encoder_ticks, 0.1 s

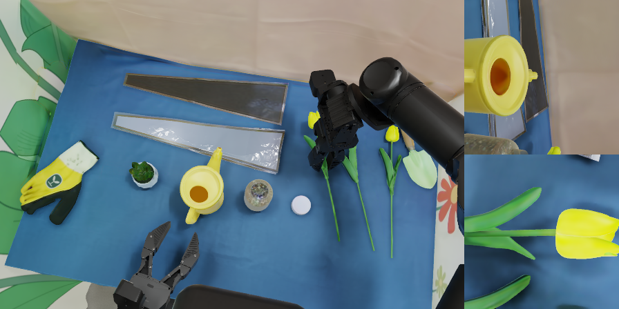R joints -99 -25 120 -67 -163 66 -49, 434 -159 65, -19 -6 -98, 33 -94 0, 20. L joints 76 43 -15 -151 2 -4 33, 209 133 127, 90 -20 -38, -21 -98 0, 56. Camera 154 12 1011, 27 5 -96, 18 -98 0
924,1762,3416,1291,192,2802,1495,20,2911,2534,1878,334,2076,2001,2422,56

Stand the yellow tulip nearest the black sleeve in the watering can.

910,1752,3383,1263,230,2829,1526,0,2911,2534,1878,334,2076,2001,2422,56
